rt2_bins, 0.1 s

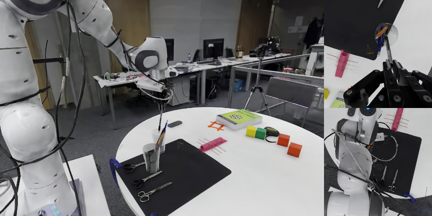R 518 177 243, 10 10 -99, -47 88 4, 10. Camera 132 -586 579, 42 83 -37, 89 -46 -3

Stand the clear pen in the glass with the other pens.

0 127 127 119 127 127 128 255
